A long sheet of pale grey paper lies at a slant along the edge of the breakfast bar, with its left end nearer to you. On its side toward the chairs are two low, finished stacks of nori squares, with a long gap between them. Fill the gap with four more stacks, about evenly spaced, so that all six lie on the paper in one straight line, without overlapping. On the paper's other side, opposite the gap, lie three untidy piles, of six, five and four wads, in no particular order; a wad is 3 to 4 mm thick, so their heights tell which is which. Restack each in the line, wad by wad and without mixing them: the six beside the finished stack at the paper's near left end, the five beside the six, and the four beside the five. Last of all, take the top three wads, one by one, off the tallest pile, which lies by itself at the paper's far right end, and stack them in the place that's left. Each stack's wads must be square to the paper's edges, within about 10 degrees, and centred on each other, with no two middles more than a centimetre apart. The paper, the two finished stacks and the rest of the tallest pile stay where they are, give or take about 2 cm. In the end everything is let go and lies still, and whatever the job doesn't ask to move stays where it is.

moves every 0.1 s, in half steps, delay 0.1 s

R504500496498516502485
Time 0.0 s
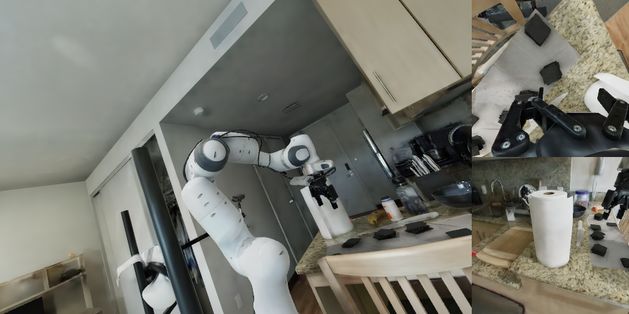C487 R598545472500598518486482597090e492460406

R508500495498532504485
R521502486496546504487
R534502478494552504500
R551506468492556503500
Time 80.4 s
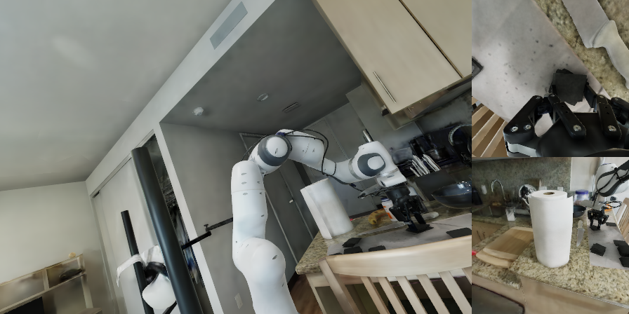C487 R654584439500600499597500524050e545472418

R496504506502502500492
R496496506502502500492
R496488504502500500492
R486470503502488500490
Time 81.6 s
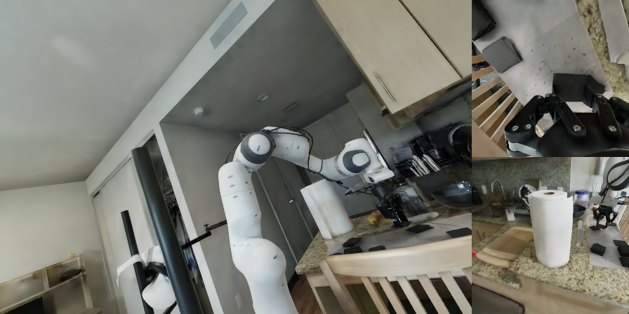C487 R639576439498600500590502545048e531465415

R396496494500464494490
R400496492502466494490
R398498492501464492490
R402500491501464492490
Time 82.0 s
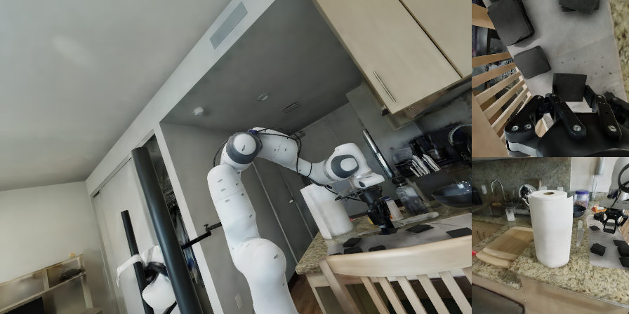C487 R624577438496600500582503557049e519462413

R414500494501466492490
R426506492501466492490
R442510494501468492490
R456514495501470492490
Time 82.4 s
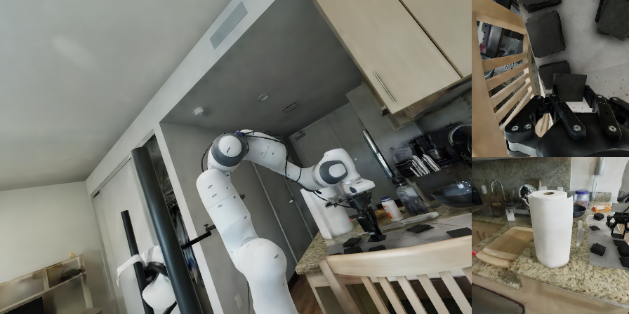C487 R611578437497600500573502568049e509460410

R468512496501474492490
R482514497500474494490
R492514497500474494490
R500514498500472494490
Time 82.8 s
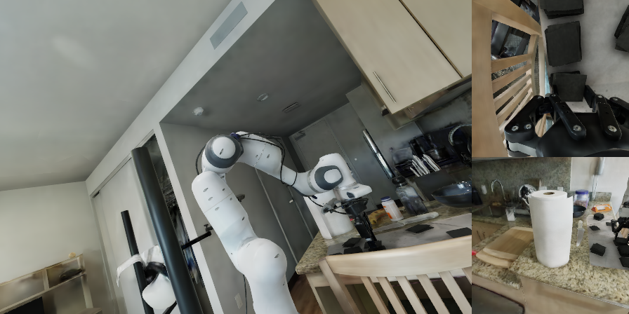C487 R605580437497600500565502576049e504460409

R504516498500472494490
R506510498500478494490
R508512499500486494490
R510514499500490494490
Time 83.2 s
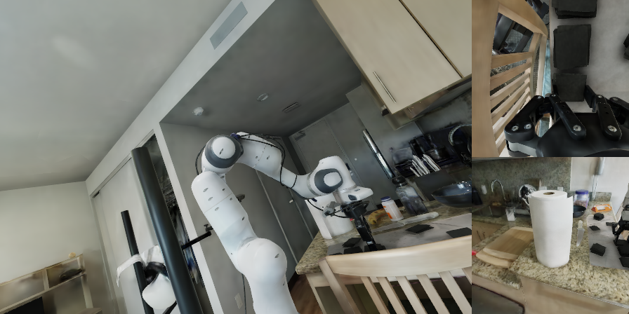C487 R604582437497600500558501582049e504460409

R512510499498492494490
R512508499498492494490
R514504499498494496490
R514504497500494496490
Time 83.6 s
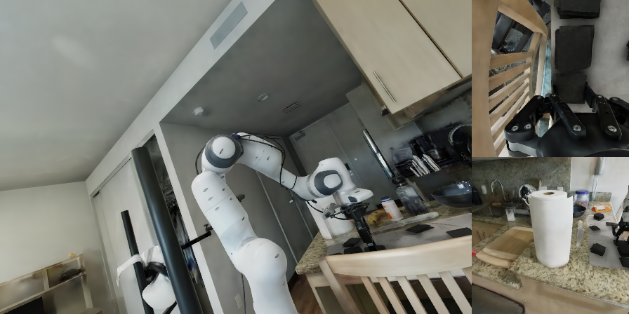C487 R603584437498600500557501582049e504460409

R516502497500494496490
R514502497500494496490
R512504497498494496490
R510504499
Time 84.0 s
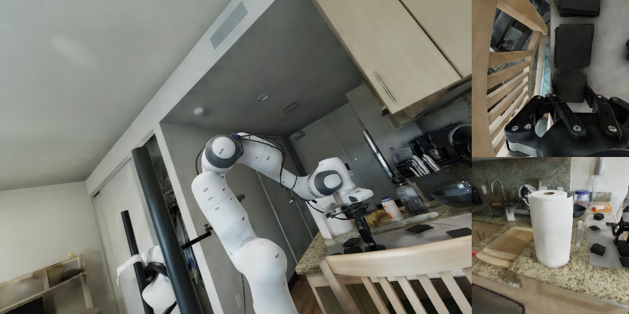C487 R604583437499600501556500583049e504460409

R506504498
hold
hold
hold
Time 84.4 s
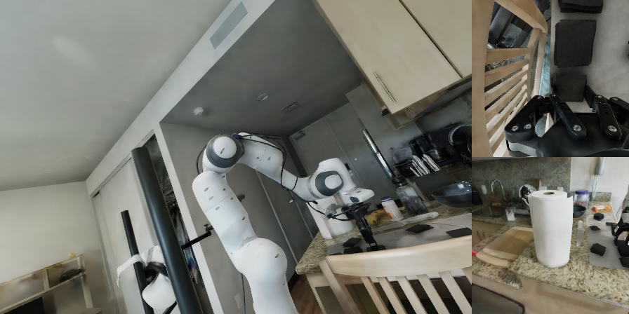C487 R605584437500600500554500584049e505460409

hold
R500498500500502500526
R500498500500502500526
R500490500500502500526
R500482500500502500516
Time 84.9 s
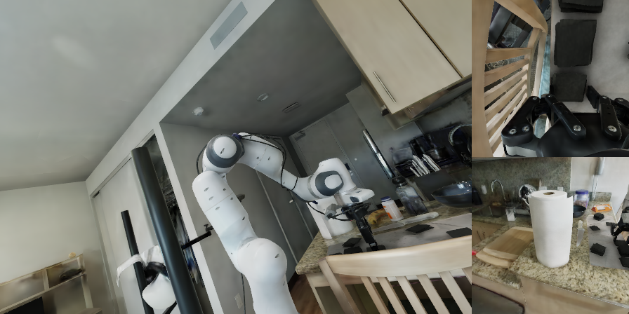C487 R605584437500600500554500584063e505460409

R516468501500496500506
R532454502500492500500
R554456502500488502500
R574462502500486504500
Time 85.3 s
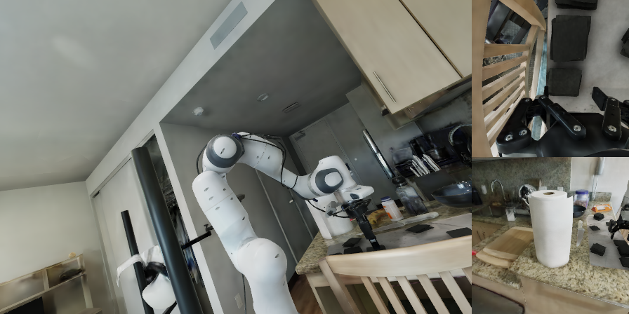C487 R607582437501600500553499585075e505460409

R572478499500488506500
R582492498500488506500
R588502501499490508500
R596504503499490508500
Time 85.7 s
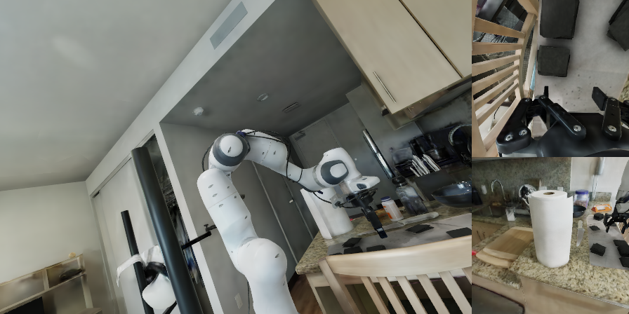C487 R619577438503600500547498588075e512460410

R602504504499490508500
R604504506499488508500
R604502508499488508500
R602506510501488508500
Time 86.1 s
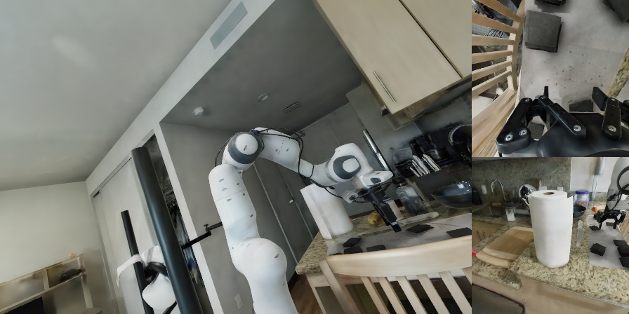C487 R633577438503600499541499591075e524463414

R596508509502488506500
R586510508502490506500
R569516509504490506500
R555516510504492506500
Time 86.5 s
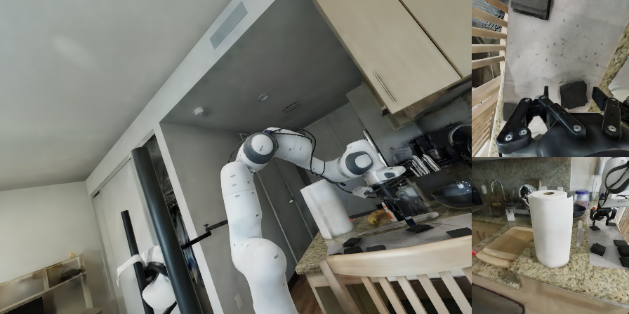C487 R645578438503600498536500593075e534467416

R541516509504492506500
R531512508504494506500
R519512509506492506500
R511512509506492506500
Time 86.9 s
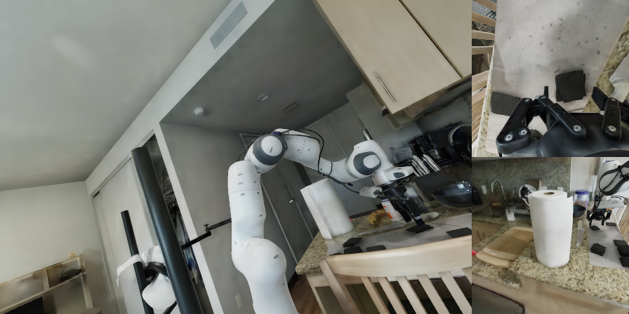C487 R653582439503600498531501595075e542471418

R507512509506492506500
R503512508506494506500
R503510508506496506500
R501510508506498504500
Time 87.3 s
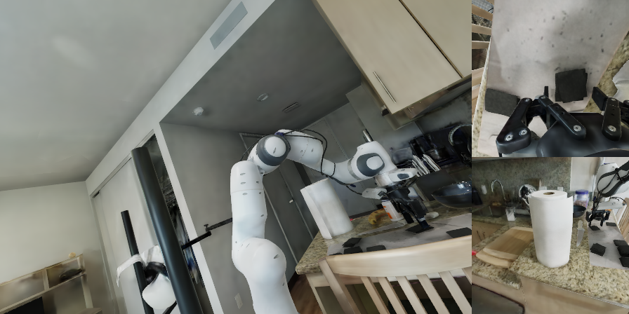C487 R654584439502600498527502596075e544472419

R501506510506500504500
R501502510506500504500
R501498510506500502500
R501496510506500502500
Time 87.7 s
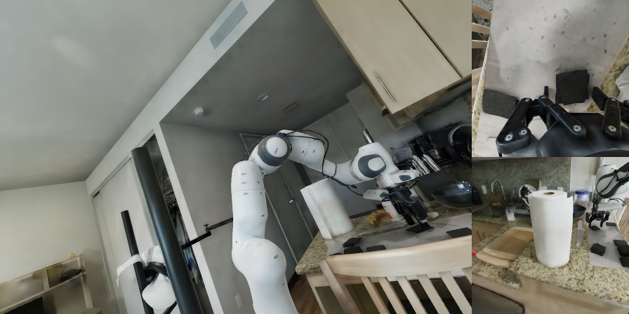C487 R654585438501600498526502596075e545473419

R501496510506502502500
R501496510506502502500
R499496508
R500498506
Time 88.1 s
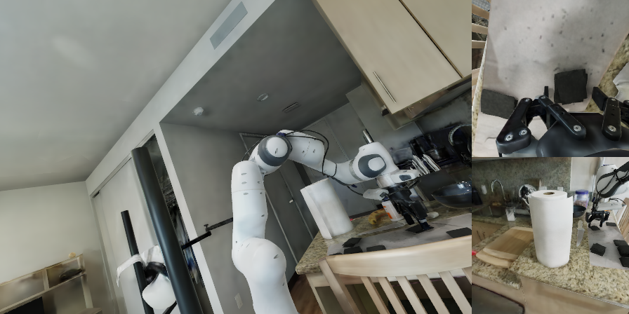C487 R654585439501600499527501596075e545473419

R498500504
hold
hold
hold
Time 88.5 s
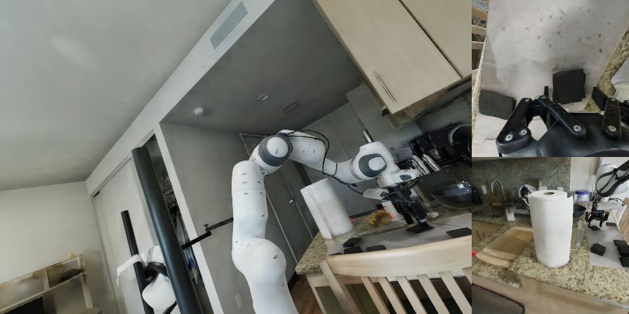C487 R654585440500600500527500596075e545473419

hold
hold
R498500498500484500500
R498500498500470500500
R500500498500458500500
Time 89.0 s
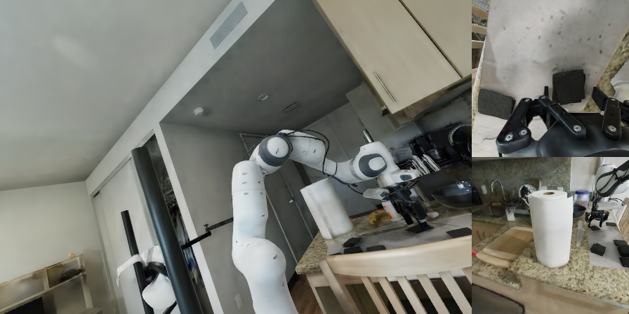C487 R654585440500600500523500597075e546473419

R500498498500452500500
R500498498498464500460
R500500498498480500460
R500500498498490500463
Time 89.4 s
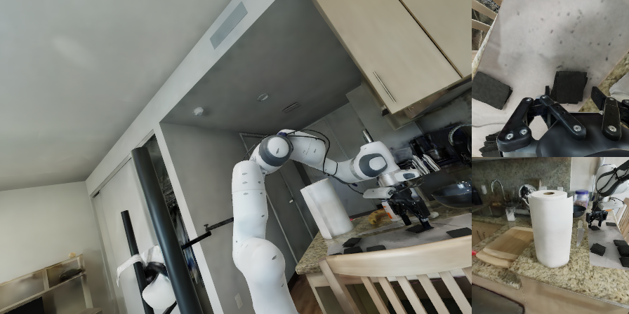C487 R654585440499600501504499600067e546473418

R500500498498496500474
R500500496498498498484
R500502498498498500493
R500494498498498498492
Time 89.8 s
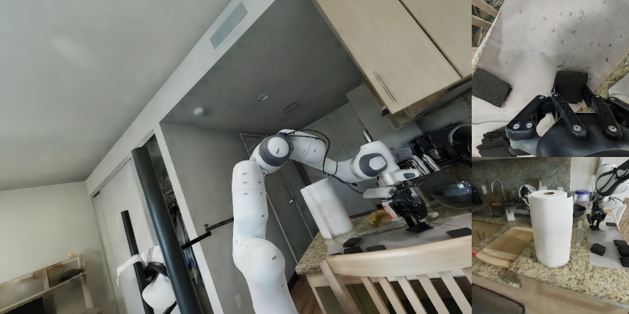C487 R654585440499600501501499600043e546473418

R500486496498498498493
R488468495498508498490
R478452494498516500490
R447444490498524500490
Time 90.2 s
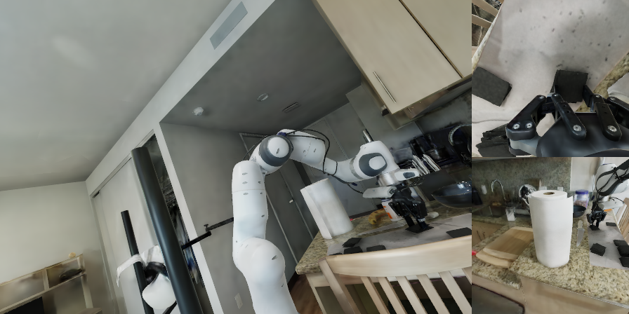C487 R654584440499600501501499600043e545473418

R423442488498528500490
R417454488498524498490
R401468486496522498490
R389480488496522498490
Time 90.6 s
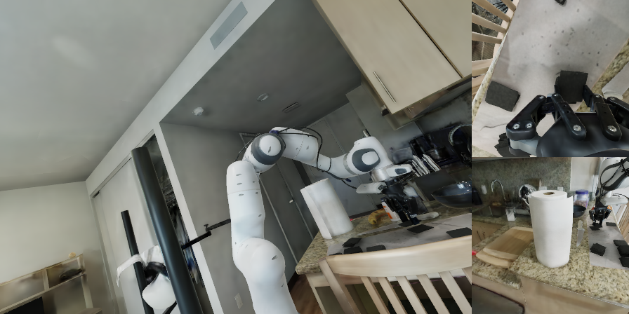C487 R649578439499600501510499599043e540469417

R383488487496522498490
R381492487496524496490
R381492487498524494490
R385492487499524492490
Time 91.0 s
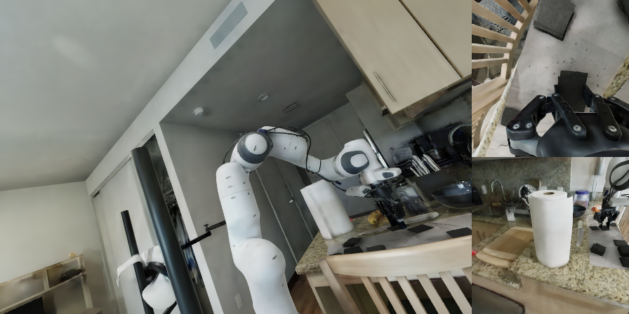C487 R634577438496600501521500598043e528464414

R383494487499524492490
R387496487499524492490
R397498488499522492490
R409504489499522492490
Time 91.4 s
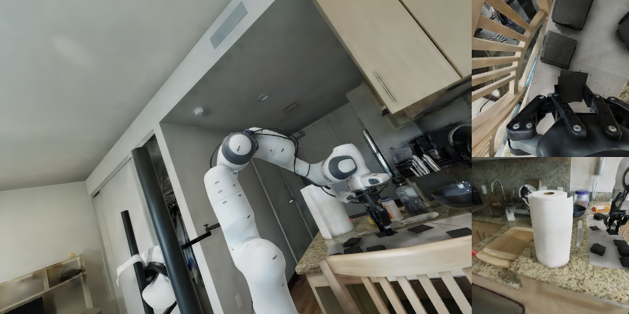C487 R620577437496600501530501595043e516461412

R423508490499522490490
R436510493499520492490
R448508494499518492490
R462512495499518492490
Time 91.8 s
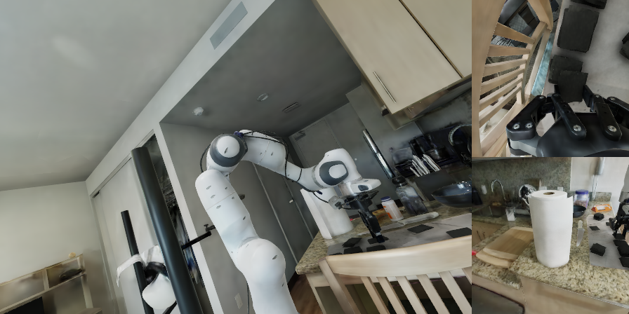C487 R610578435496600501538501592043e508460410

R474514496499518492490
R480516496499518492490
R482516497499518492490
R486512497498514494490
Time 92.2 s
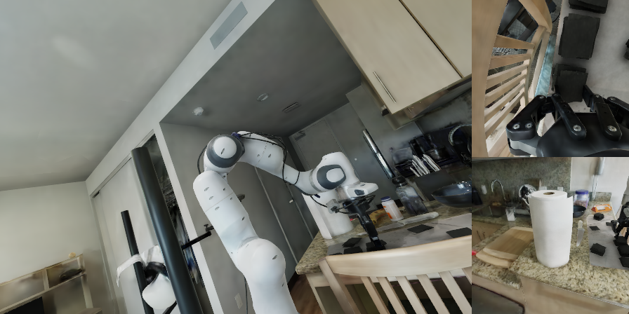C487 R607580435497600501545501589043e506460409

R488510497498510494490
R492512497498508494490
R494510498498506494490
R494508498498506494490
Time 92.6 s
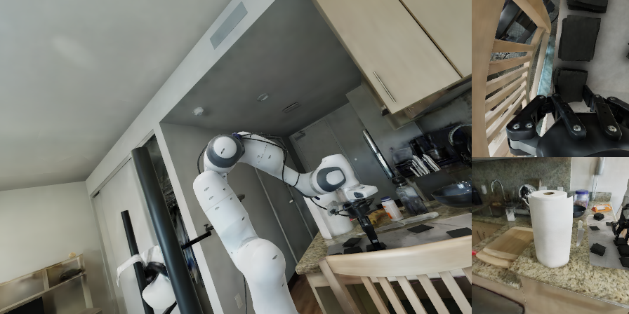C487 R606582435497600501548501588043e506460410

R496504498498504494490
R496504498498504494490
R496504498498504494490
R496504498498504494490
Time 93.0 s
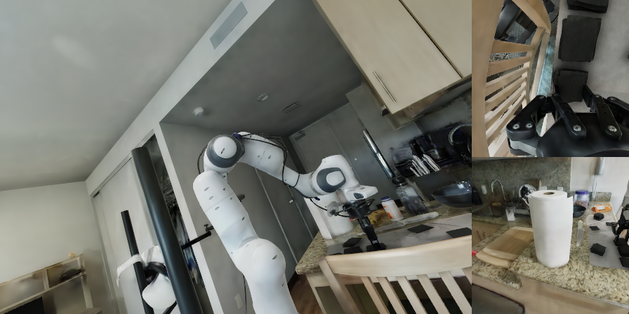C487 R606582435497600501548501588043e506460410

R494502498498504496490
R494498500
R494498500
R494498500
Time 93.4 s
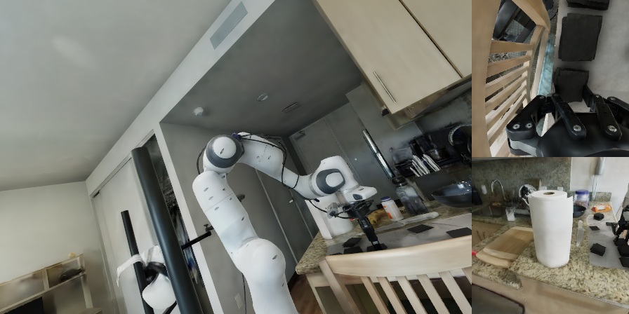C487 R606583435499600500549501587043e505460409

R496498500
hold
hold
hold
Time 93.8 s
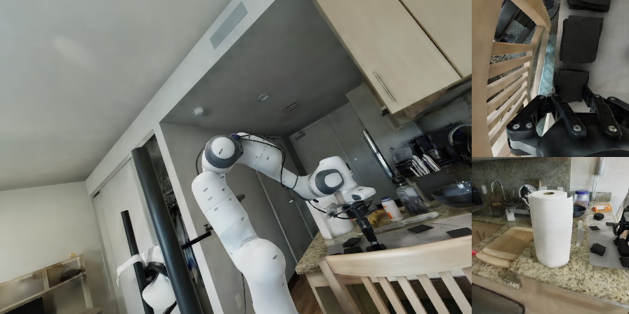C487 R605583435500600500550501587043e504460409

hold
hold
R502498500502500500532
R502498500502500500532
R502490500500500500531
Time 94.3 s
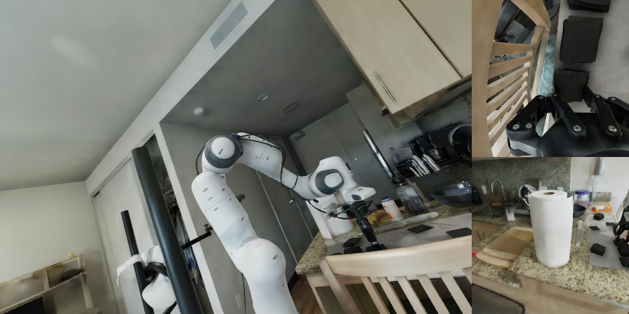C487 R605583435500600500550500587049e504460409

R502482502500500500521
R520472504500496500511
R536464505500492500500
R562468507500488502500
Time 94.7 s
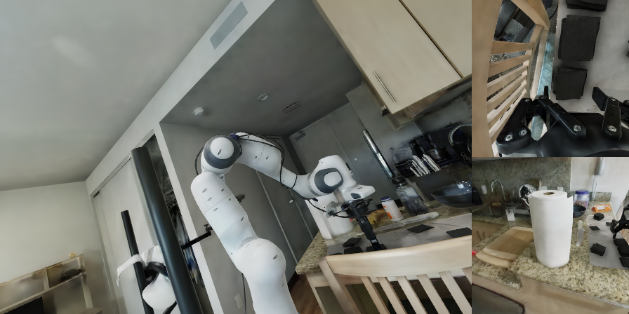C487 R607581435501600500550499587075e504460409

R582476508500486504500
R582490506500486506500
R592504509499486508500
R600514510497486508500
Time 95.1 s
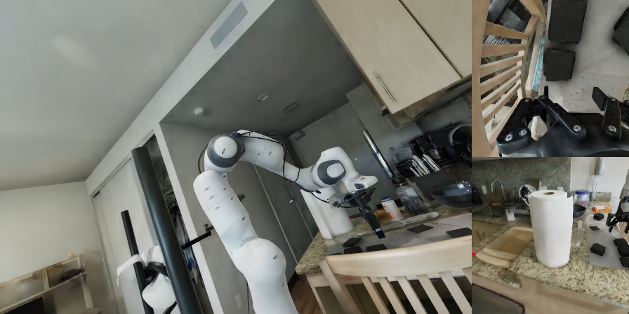C487 R616575436504600501546498589075e508460410

R605516512497488508500
R611518512497488508500
R613518513499486508500
R614516511499486508500
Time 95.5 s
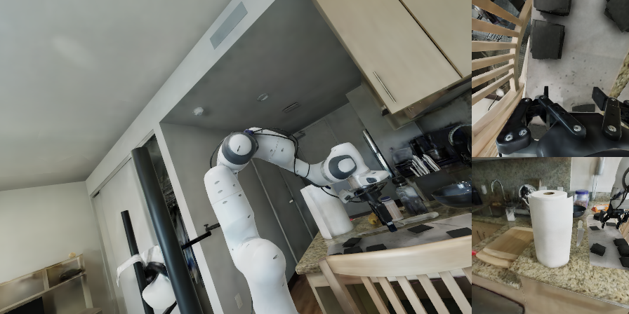C487 R629575437503600501542498591075e519462412

R614522511499486508500
R605526512499486508500
R593530511499488508500
R577538510499488508500
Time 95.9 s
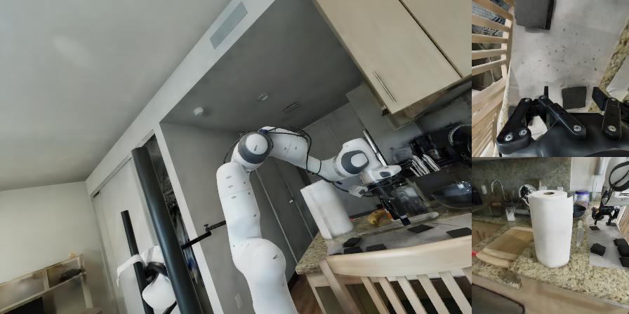C487 R643576439503600500537499593075e531465415

R564540507501488508500
R552538506501488508500
R542534503502490506500
R530532502502490506500
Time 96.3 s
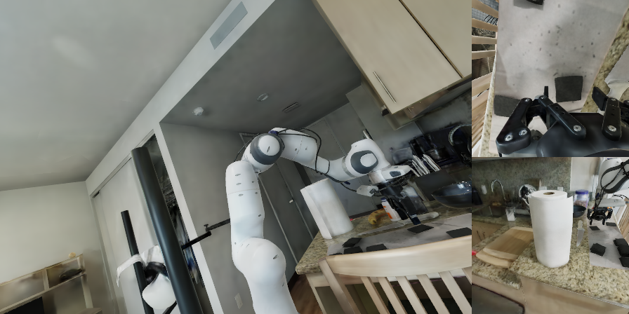C487 R651579440503600499533500594075e540469417

R522532502502490506500
R516534499502488506500
R514532499504490506500
R512530499504492504500
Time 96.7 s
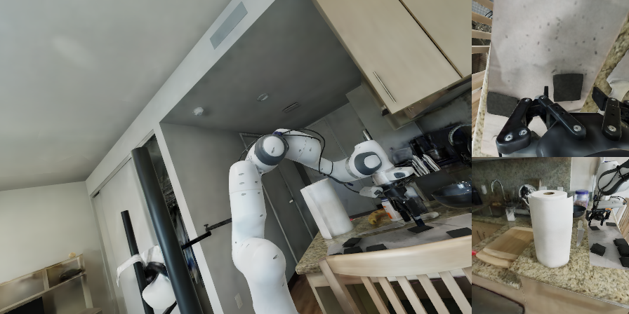C487 R653582440502600499530501595075e543471418

R512530499504494504500
R514526501504496502500
R514522503504496502500
R514520503
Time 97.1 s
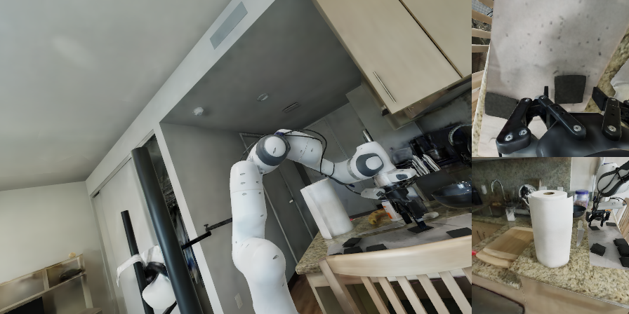C487 R653584440501600498529501596075e544472418

R514518503
R514518503
R514518503
R514516503
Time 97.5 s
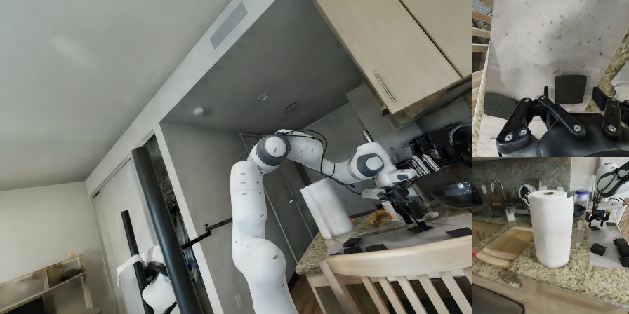C487 R653584439501600498528501596075e544472418

R510512507
R505506508
R502500506
R500496504
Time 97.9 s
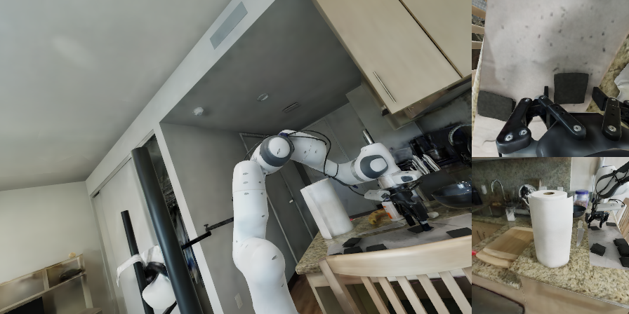C487 R655587439500600500527500596075e546473418

R498494502
R496496500
R494498500
R494498498
R494498498
R494498498
R494498498
R494498498
R494498500500500502466
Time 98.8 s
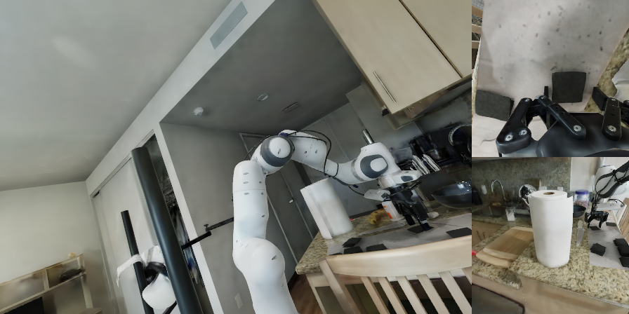C487 R655586440500600500527500596075e547474418

R494498500500500500466
R494498500500500502469
R494498500500500502479
R494500500500500502489
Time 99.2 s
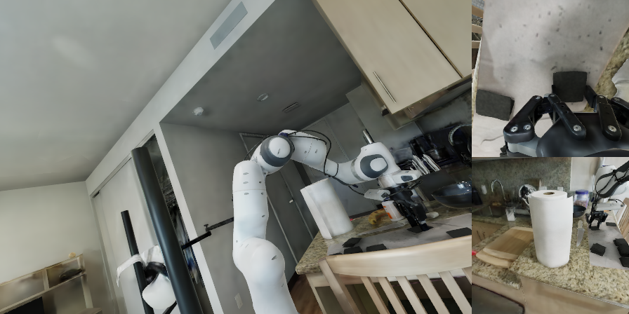C487 R655586440500600500527500596050e547473418

R496502500500500500492
R496492500500500500492
R496484500500500500492
R488466499500506500490
R480448498500510500490
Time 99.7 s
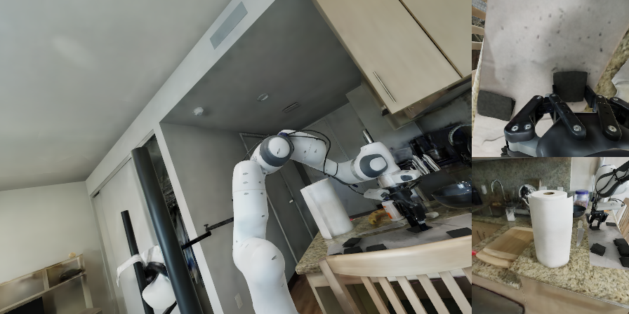C487 R654585440500600500527500596049e546473418

R454444497500514500490
R430444495498518500490
R428458495498516498490
R416472494498516498490
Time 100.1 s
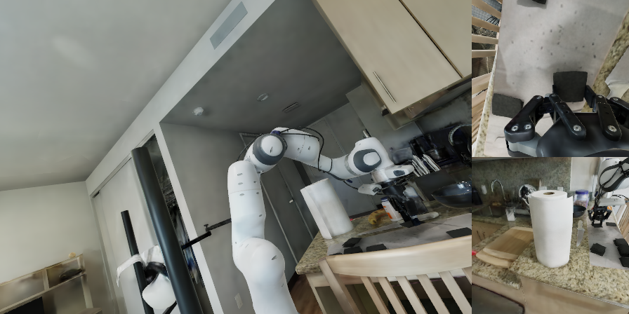C487 R651579439499600501531500595049e541470417

R408484493498514498490
R404494493498516498490
R400496492498516496490
R400496494498516494490
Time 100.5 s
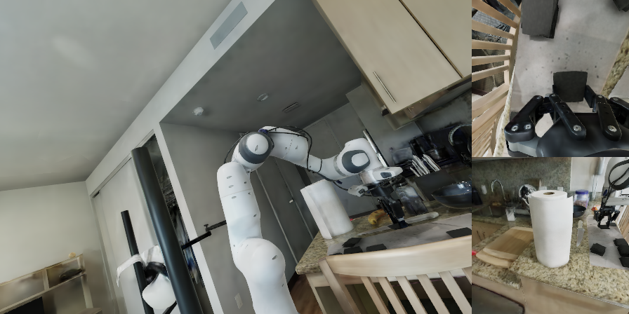C487 R636576438497600501537501593049e529465415

R404494495498514494490
R404494493499516492490
R408496493499516492490
R416496494499516492490
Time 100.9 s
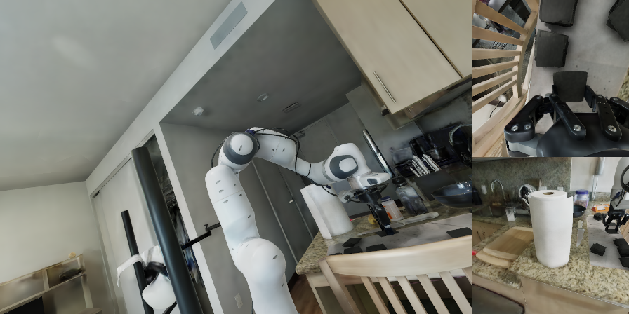C487 R623576437496600501542501591049e519462412

R428500495499514492490
R444502498499514492490
R458504499499512492490
R470504502499512492490
